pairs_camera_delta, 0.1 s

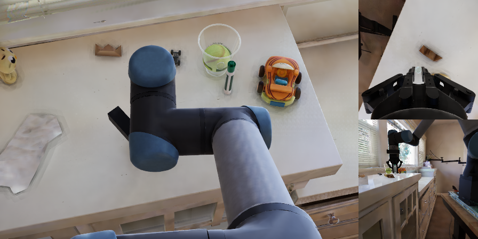R -43 46 1050, 1 46 89, -65 -67 35, 17. Camera 1004, 0 -46 -89

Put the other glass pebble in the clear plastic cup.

position x=+0 y=-3 z=-2 rotation rx=+0.4 ry=+0.0 rz=+0.0 grip=-17
